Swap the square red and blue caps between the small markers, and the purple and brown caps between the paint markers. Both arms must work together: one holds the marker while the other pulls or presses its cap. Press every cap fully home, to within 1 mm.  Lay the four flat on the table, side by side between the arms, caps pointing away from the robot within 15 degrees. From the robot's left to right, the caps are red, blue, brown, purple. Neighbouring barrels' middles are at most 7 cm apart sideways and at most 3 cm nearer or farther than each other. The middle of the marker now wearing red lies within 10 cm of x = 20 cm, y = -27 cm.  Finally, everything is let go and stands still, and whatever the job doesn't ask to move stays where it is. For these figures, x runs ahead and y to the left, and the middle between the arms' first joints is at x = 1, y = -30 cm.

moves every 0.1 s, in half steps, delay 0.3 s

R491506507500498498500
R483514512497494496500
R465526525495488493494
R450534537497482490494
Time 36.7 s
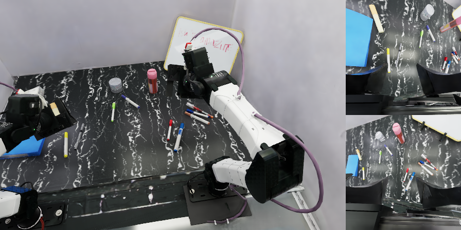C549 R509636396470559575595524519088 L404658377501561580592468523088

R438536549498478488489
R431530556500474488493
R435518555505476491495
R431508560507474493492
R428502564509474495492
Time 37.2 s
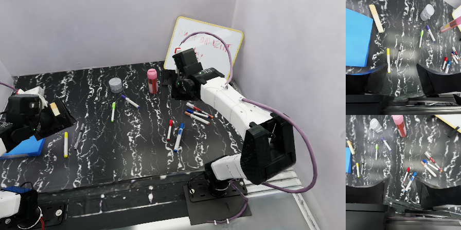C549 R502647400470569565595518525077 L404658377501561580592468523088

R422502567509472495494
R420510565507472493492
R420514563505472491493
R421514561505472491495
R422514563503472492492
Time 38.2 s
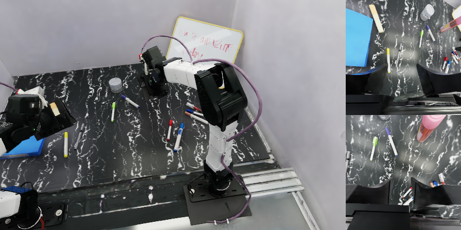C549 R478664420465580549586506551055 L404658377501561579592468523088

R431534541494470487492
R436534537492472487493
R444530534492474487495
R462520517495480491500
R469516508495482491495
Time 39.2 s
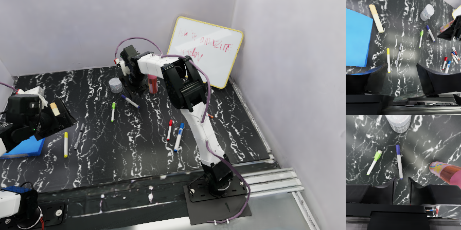C549 R459677436465587536571500570036 L404658377501561579592468523088

R484502498496490497500
R484502500497492496500
R480502505498492498500
R480506503497490496500
R484504498496492497500
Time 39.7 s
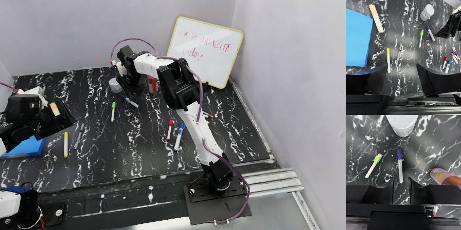C549 R457680437466588532568499573036 L404658377501561579592468523088

R487500496498492498500
R491498493498494498500
R493494493
R493494493
R491494493
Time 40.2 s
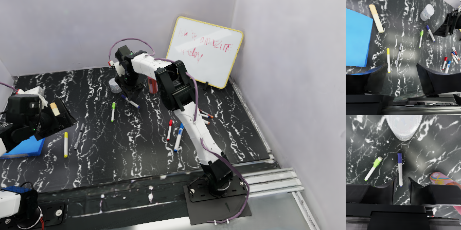C549 R455681438467589531567499575036 L404658377501561579592468523088

R491494495
R492496497
R496498501
hold
R502504500
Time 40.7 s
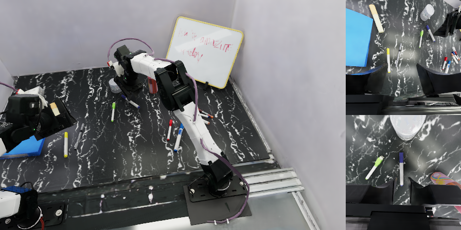C549 R454680438467589530565499576036 L404658377501561579592468523088

R502504500
hold
hold
R500514502
R498524502
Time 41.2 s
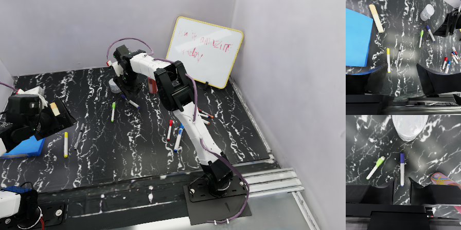C549 R453680437467589530565499576036 L404658377501561579592468523088

R498526502
R498534502
R500536500
R500536502
R498528502
R498526502
R498526502
R500528500
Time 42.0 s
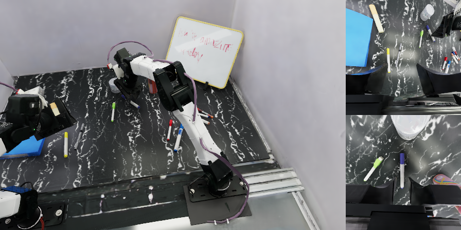C549 R454685437467590529565499576036 L404658377501561579592468523088

R498528502
R498524502
R498518502
R500516500
R500514500
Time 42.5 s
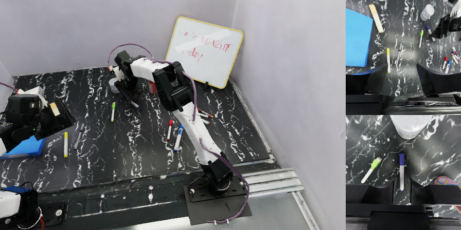C549 R453687438467590529565499576036 L404658377501561579592468523088

R500514500
R500512500
R500512500
R502508500
R502508498
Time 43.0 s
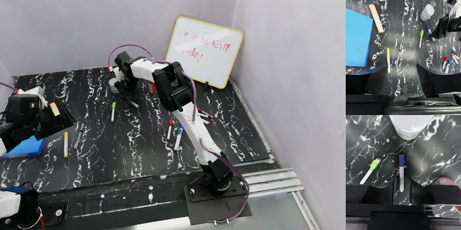C549 R453688438466589530565499576036 L404658377501561579592468523088

R502508498
R504508497
R502508498
R504508497
R504506497
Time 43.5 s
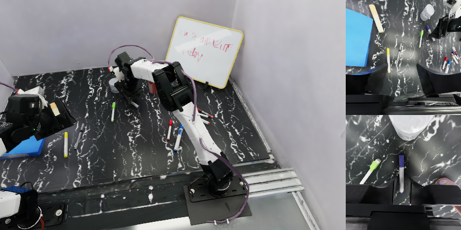C549 R453688438466589530565499576036 L404658377501561579592468523088

R504508497
R503508496
R504508497
R504500497
R503494496
R504494497
R504494497
R504498497
R503500496
R501500496498500498464
R504502497498500498464
R503500496498500498477
R503500496496500499490
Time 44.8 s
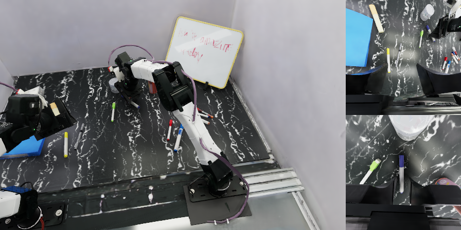C549 R453688438466589531565499576030 L404658377501561579592468523088

R503500496496500499490
R503500496496500499490
R501486496498500500490
R500472498503500504490
R498450500505500505490
R496428503507500507490
R498418500507500507490
R498408498507500507490
R499398494507502507490
R497384492509504509490
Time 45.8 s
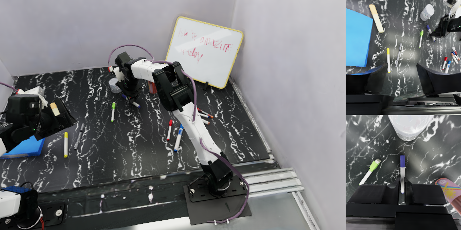C549 R453688438466589531565499576011 L404658377501561579592468523088

R501382478511508511490
R503380463514514512490
R510396440511522511490
R515414431511528509490
R511432446513528508490
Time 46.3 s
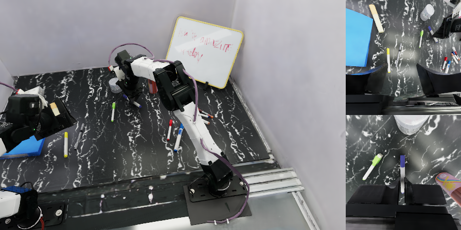C549 R455683433468590528566500575011 L404658377501561579592468523088

R515444448513532506490
R516446450515534508490
R521448443515538506490
R513442464517532508490
R510442466517532510490
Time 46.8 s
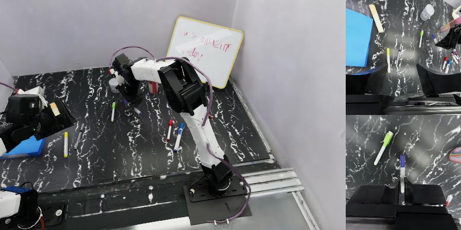C549 R459679418472592529573501568011 L404658377501561579592468523088

R513452462517534510490
R525462444515538508490
R517460457515530508490
R513460460515532510490
R513466462517534510490
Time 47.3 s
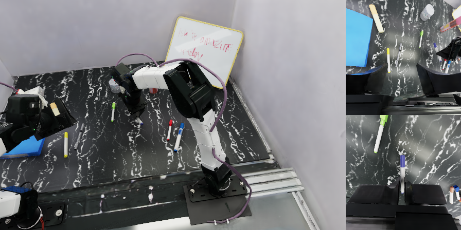C549 R465679402480593532584499555011 L404658377501561579592468523088

R523476447515538508490
R517472459515532506490
R515474462515534508490
R517478461517536508490
R529490444515538506490
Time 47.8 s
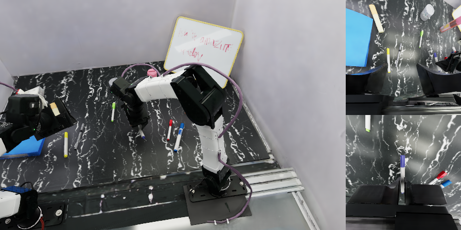C549 R468680389485593535590497544011 L404658377501561579592468523088

R519482461515530506490
R518482465515532508490
R518482471517534508490
R526488466515532506490
R520490469515528506490
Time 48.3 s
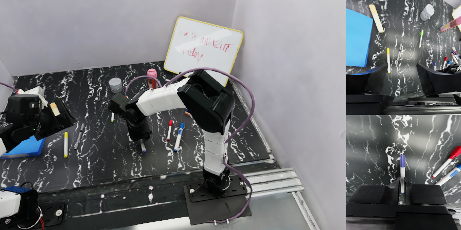C549 R471683377491592538595497532011 L404658377501561579592468523088

R518488482515526506490
R517490490515524504490
R512492500515518504490
R509492509513514504490
R506494517513512504490
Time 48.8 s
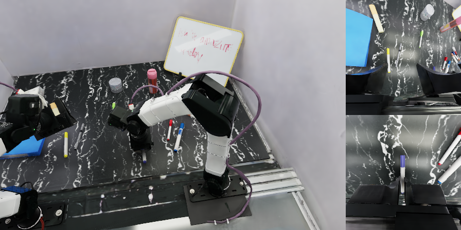C549 R474686368495591540598497520011 L404658377501561579592468523088

R503494520515510504490
R502492518512508502490
R504498516510506503490
R506502513510506501490
R506502511510504501490
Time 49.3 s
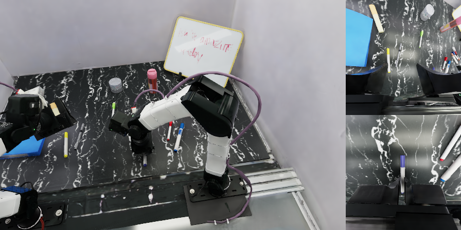C549 R475688367496591542599498515011 L404658377501561579592468523088

R507502509508504499490
R509500507506504497490
R509500507506504497490
R509500507504504497490
R509500507504504497490
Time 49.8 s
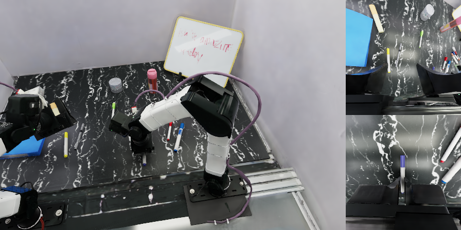C549 R475688368495590544599499514011 L404658377501561579592468523088

R509500507504504497490
R509500505504504497490
R509500505
R508500503
R508500503
R508500503
R506500503
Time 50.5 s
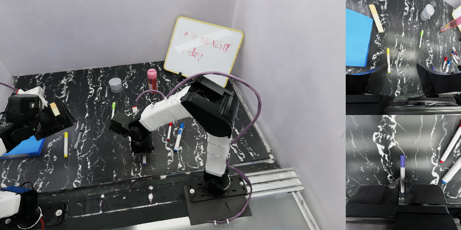C549 R475688368495589545599499513011 L404658377501561579592468523088

R506500501
R504500501
R504500501
R504500503
R504500503
R504500503
R504500501
R504500503
R504500503
R504500503502500498520
R504500501502500498520
R504498501502500498518
R504500499
R504500499
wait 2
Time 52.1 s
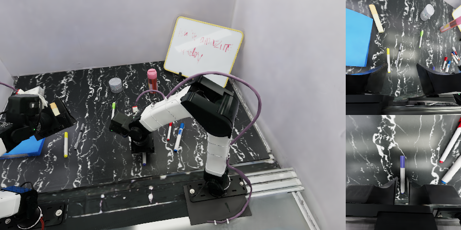C549 R475688368495589546599499512030 L404658377501561579592468523088

R500486500503498504500
R496474503503498508500
R491454505506498515500
R483432506509498523500
R475424509509498525500
R477424511509498521500
R483434512504498516500
R486434514504496512500
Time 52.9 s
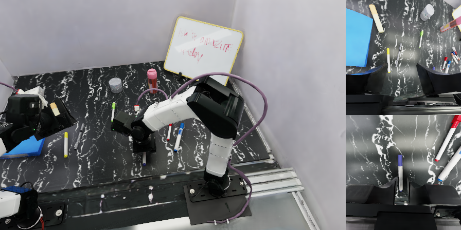C549 R476685368494588547599501512030 L404658377501561579592468523088

R493432525501492510500
R498430531499486510500
R517440540493476507500
R528452543488468504500
R536462544484460500500
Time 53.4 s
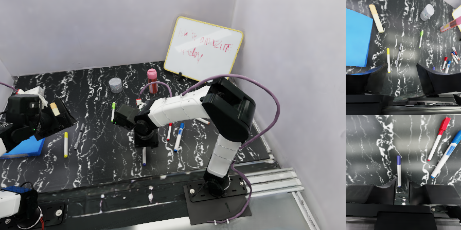C549 R479678370494587549599501512030 L404658377501561579592468523088

R538466543482452498500
R527468537484452502500
R526466541484450504500
R524468545487448506500
R522468547489450506500
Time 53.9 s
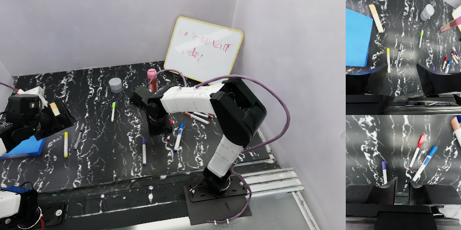C549 R493676379497592540597493522030 L404658377501561579592468523088

R527476553489450506500
R529486553486448504500
R531490554487450506500
R534492558489450506500
R534494560489448508500
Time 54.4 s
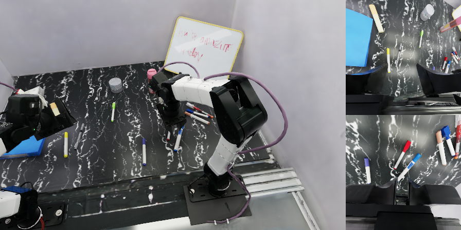C549 R506675386497596528590490542030 L404658377501561579592468523088

R533496564491448509500
R535500566491448509500
R535502566493450511500
R530502563493452511500
R513496553498462514500
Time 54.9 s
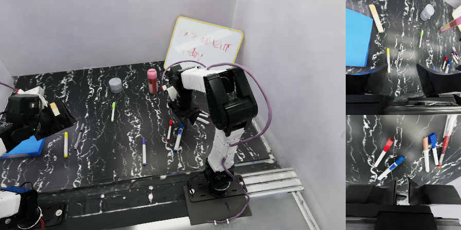C549 R520678395499599515579492561030 L404658377501561579592468523088

R505494550500466514500
R500492546502470516500
R500492546502474516500
R500492544504478514500
R495490541504482514500
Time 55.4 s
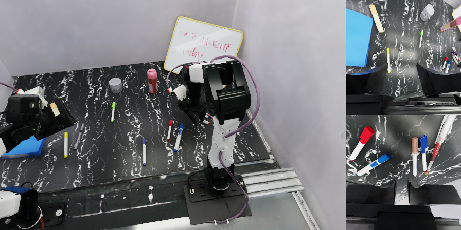C549 R530681401499600505564497577030 L404658377501561579592468523088

R487488536506486515500
R487488536506488515500
R488488534506490515500
R489488536506488515500
R491490538506490515500
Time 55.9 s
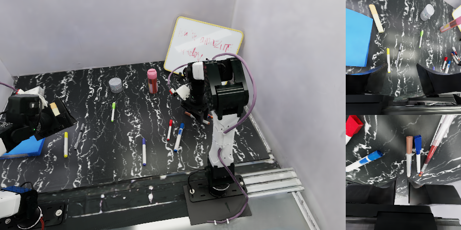C549 R534683404500600502558499582030 L404658377501561579592468523088

R487488536506490515500
R482488533506492515500
R478486529506494515500
R477486527508496515500
R475484527508496515500
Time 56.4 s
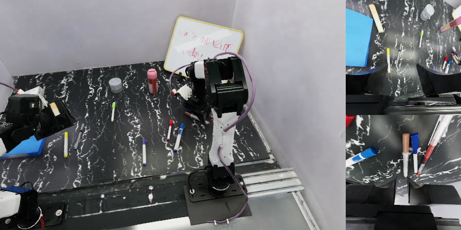C549 R536684406500600500554500584030 L404658377501561579592468523088

R475486527508498515500
R477486523508498515500
R484492514506498511500
R489498506501500508500
R495500505
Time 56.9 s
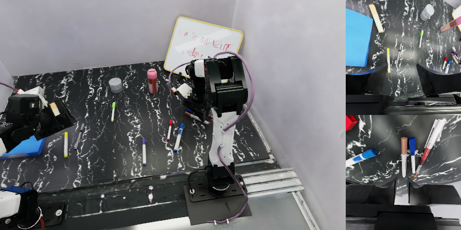C549 R535682408497600503552500585030 L404658377501561579592468523088

R497498504
hold
hold
hold
R504512501
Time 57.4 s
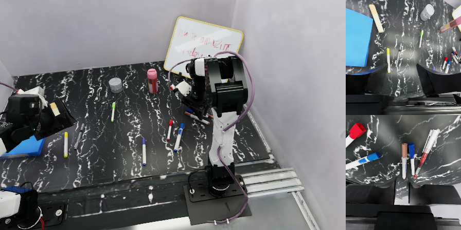C549 R533682409493600503552502585030 L404658377501561579592468523088

R506522501
R506526501
R506532497
R505534491
R504534487
R504532487
R504530487
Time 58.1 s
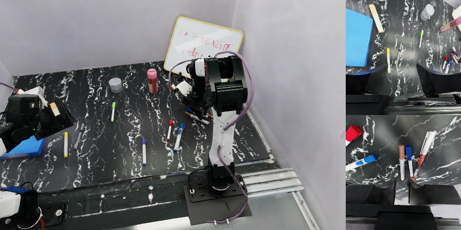C549 R534684410493600504553500585030 L404658377501561579592468523088

R504532487
R504526485
R504522485
R504516487
R504514485
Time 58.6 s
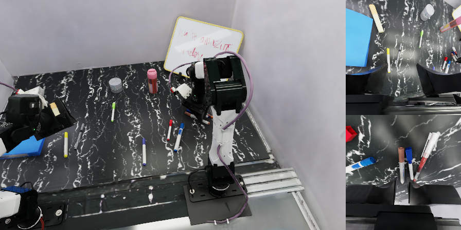C549 R534687410493600504553501585030 L404658377501561579592468523088

R504514485
R504514485
R503508492
R502504498
hold
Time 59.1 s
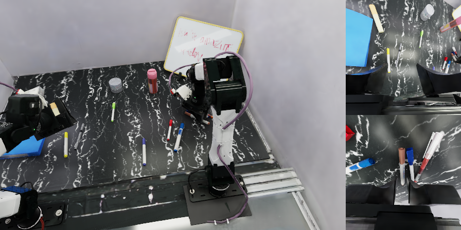C549 R534688409493600504553501585030 L404658377501561579592468523088

hold
hold
hold
R502498500502502500470
R502498500502502500470
R502498500502502500482
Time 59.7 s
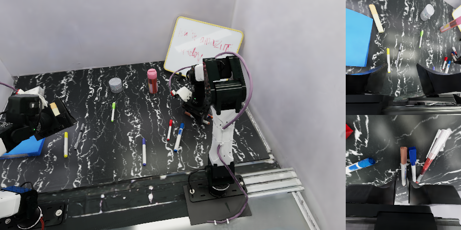C549 R534689408493600502553502585030 L404658377501561579592468523088

R502498498500502500490
R500498498500500500490
R500498498500500500490
R500486502504500499490
R499474506510500501490
R498452512516500502490
R496430519525500503490
R495422521523500503490
R494428515518500502490
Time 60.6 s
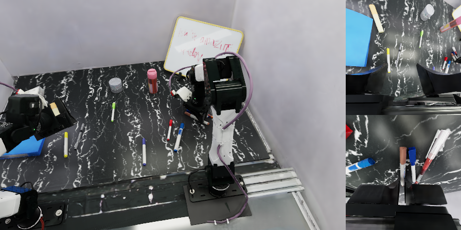C549 R534689408493600504553501585012 L404658377501561579592468523088

R492440503508502501490 L514504496500500502500
R490442497 L525506491499502504500
R476440489502510502490 L550514483499502508491
R467438480502516502490 L566522477497502510491
R467448482504514501490 L546524480495496511493
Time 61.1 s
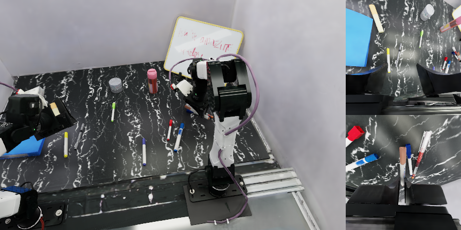C549 R534680409492599511553495585012 L406658376502561580593469522088

R462458475502518500490 L540526481495490511490
R460466471500524500490 L538526479498488512490
R453470462498528500490 L557528474498490514493
R464474468498522500490 L540518481500490512500
R461478461498528500490 L535512487502488512490
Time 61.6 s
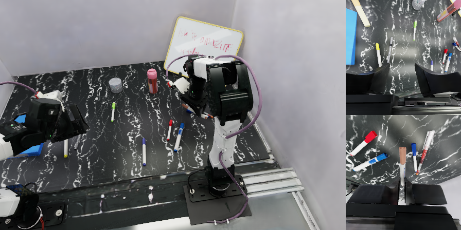C549 R529675405493599511559495581012 L419662372504562578595474516071

R459482451496532501490 L541502491506486511490
R447484438494536501490 L563502488506490511493
R455484447494530501490 L551502489503492510500
R455488447496534501490 L543504490503490510490
R454492445496538499490 L547502488506490511490
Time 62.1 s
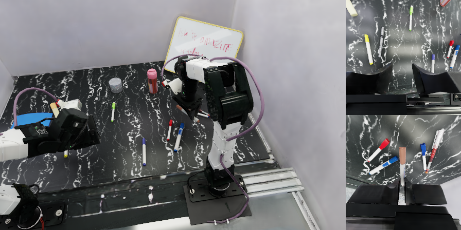C549 R521674399494599510568497573012 L431667367502565576598482513061

R447496436496542499490 L562506482506492513493
R455492449498534500490 L548506484504494514500
R457496449498538500490 L543506486506492513490
R455502447500540500490 L545504488506492513490
R446508439500544498490 L560508484506494515493
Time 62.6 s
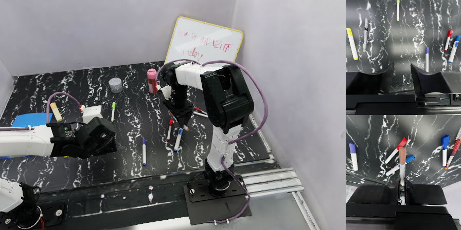C549 R511674389495600507579500561012 L446671363500566575599489510051

R456504455502534500490 L543506486506494513500
R452506460504538501490 L531504488506494513494
R451510462506542501490 L525500491506494513494
R444514455508542501490 L535500489506496515495
R435516450508542503490 L535502487506498515500
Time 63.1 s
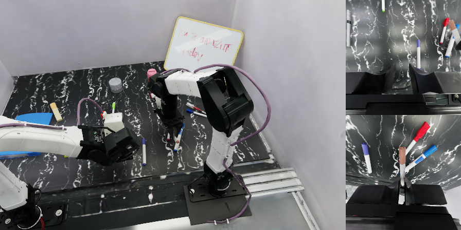C549 R503677378498600503589500546012 L459675359498567574600495508041

R440516457508542503490 L519502489506496515500
R450512470508540503490 L505498495506494513500
R457512479508534503490 L496492501508494511500
R466516484508530501490 L488490504507496509500
R474518487506524499490 L484490504509496509500
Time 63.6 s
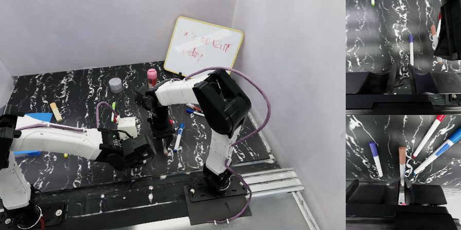C549 R494681368500600504596499528012 L468677356495568573600498508035

R483522494504518499490 L484490504509496509500
R490522499504512497490 L484490504509496509500
R494524503504508497490 L484490504509496509500
R493522505504506497490 L488490504507498507500
R495518505 L493492505504498503500
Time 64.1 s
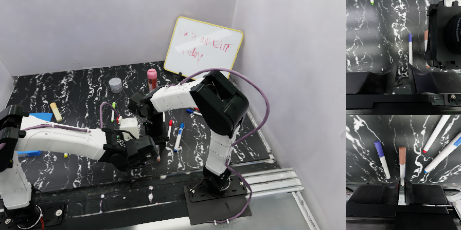C549 R489684364499600506599500515012 L468677356494568573600500509035

R495518505 L497496504
R496518503
R496514503
R496510503
R497506504
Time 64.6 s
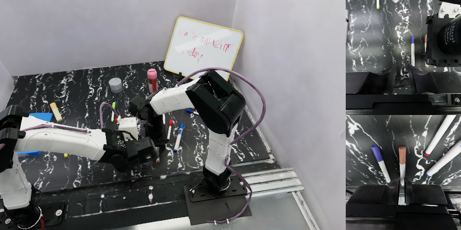C549 R488688364499600506599500513012 L466676357491565575599503510035

R498504502
R498504502
hold
hold
hold
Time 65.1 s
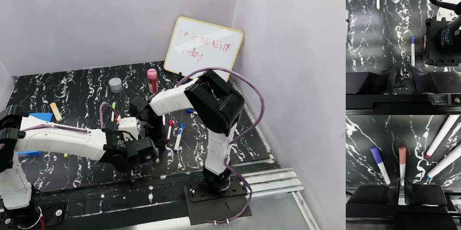C549 R488689364499600507599500513012 L466676357491565575599503510035

hold
hold
hold
R498498500500498502520
R498498500500498502520
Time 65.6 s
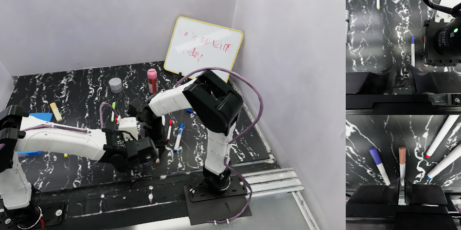C549 R488689364501600507599499512012 L466676357491565575599503510035

R498498500500498502518
hold
hold
hold
hold
R496488503503500504500
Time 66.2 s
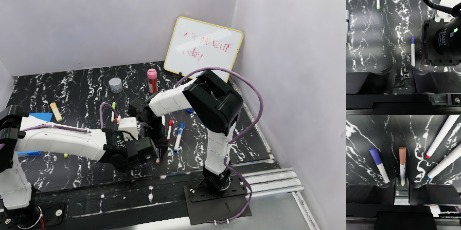C549 R488689364500600508599499512030 L466676357491565575599503510035

R494480503505500507500
R489464508510500513500
R485450510515500518500
R486450516513500519500
R488456520510500515500
R495476537503500504500 L512494502
R497486555497500496500 L523488505
R496490579493500491500 L548480510
R501500585488498485500 L560480512
